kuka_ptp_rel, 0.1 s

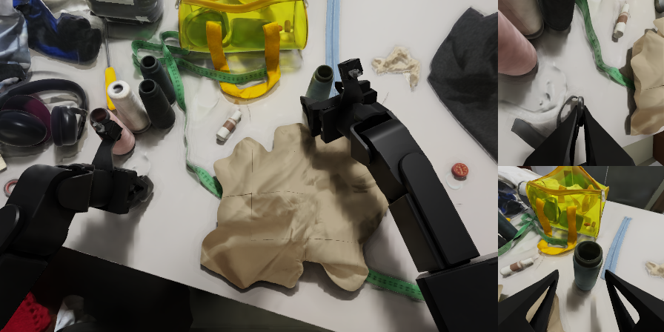R joints -37 18 32 -64 -33 8 28, 640 -132 79, 79 41 -45, 45 -89 -1, 71. L joints 28 -34 -36 92 59 16 -69, 465 193 43, 29 -38 -88, -25 -92 31, 9. Camera 283 -14 632, 36 2 -93, 3 -100 -1

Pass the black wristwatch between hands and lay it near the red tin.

R: PTP_REL {A1 1.13, A2 1.91, A3 -0.08, A4 -2.20, A5 -0.96, A6 3.16, A7 -1.74}
R: GRIP(63.6)
L: PTP_REL {A1 1.05, A2 1.74, A3 1.35, A4 0.75, A5 1.87, A6 3.95, A7 -2.24}
L: GRIP(0.0)
